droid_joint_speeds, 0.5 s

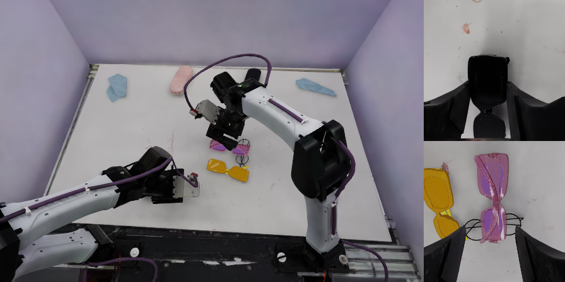R joints 33 121 103 -61 -8 -39, 355 -66 83, 7 23 -97, 96 -29 0, 64. L joints -42 72 32 -20 13 45, 191 121 34, 21 -48 -85, -98 -5 -21, 45. Camera -46 -12 778, 49 1 -87, 3 -100 0

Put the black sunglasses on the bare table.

[0.00, 0.00, 0.00, -0.01, 0.00, 0.00, 0.26, 0.00, 0.01, 0.00, 0.01, 0.00, 0.00, 1.00]
